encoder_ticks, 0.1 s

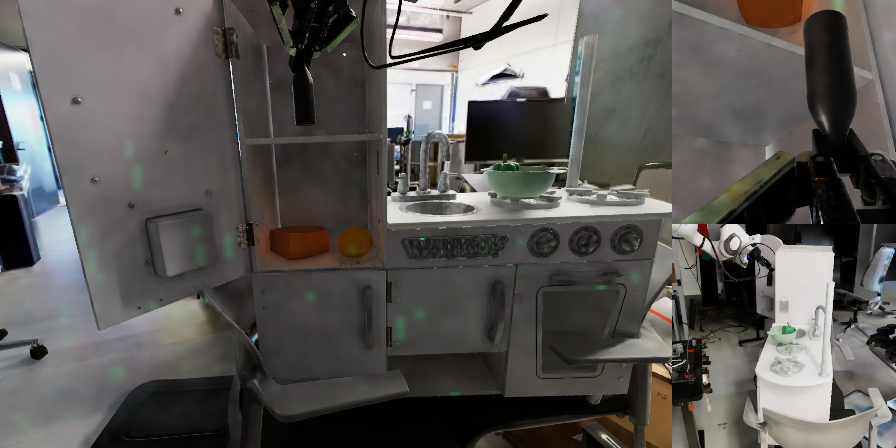R joints 16 19 5 -103 -24 164 27, 744 280 264, 69 16 -70, -22 98 1, 15. Camera 216 402 145, 92 -30 -24, -31 -95 -4
2229,2263,2102,882,1780,3916,2358,15

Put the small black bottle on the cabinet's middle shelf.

2289,2382,2034,1047,1727,3882,2451,0
